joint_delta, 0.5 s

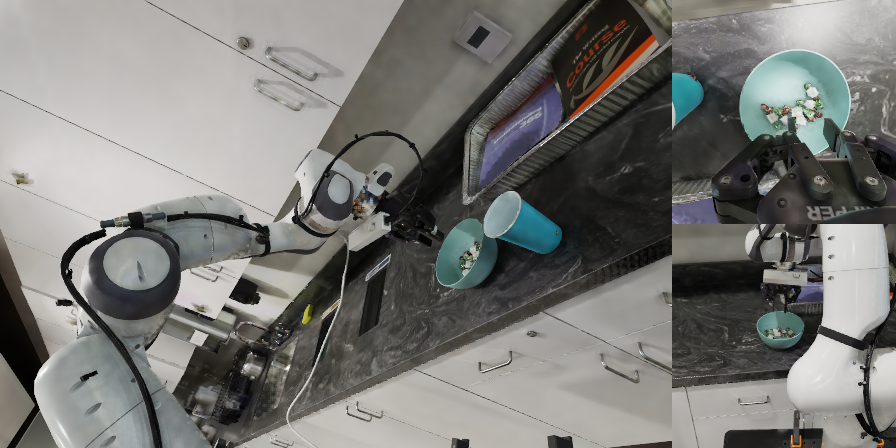R joints 6 30 4 -107 3 135 9, 623 122 136, -4 7 -100, 6 100 7, 38. Camera 73 -539 541, 57 80 -21, 24 -40 -88

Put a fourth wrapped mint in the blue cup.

R402528599511558478183501
